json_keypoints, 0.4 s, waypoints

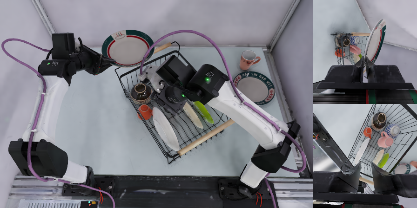R 217 -10 285, 34 41 -85, 86 -50 11, 34. L 386 204 313, 71 -41 -57, 42 -39 82, 5. Camera -176 13 958, 51 3 -86, 2 -100 -2
{"right": {"points": [175.6, -58.8, 386.6, 193.5, 3.6, 282.1, 240.1, -23.3, 288.0]}, "left": {"points": [300.7, 253.9, 381.2, 391.3, 199.4, 323.1, 380.6, 209.3, 302.6]}}

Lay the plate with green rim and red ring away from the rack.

{"right": {"points": [215.6, -79.2, 361.6, 194.8, -0.8, 269.1, 227.2, -37.9, 246.3]}, "left": {"points": [390.4, 319.2, 321.5, 498.5, 298.8, 272.7, 489.4, 301.9, 255.2]}}
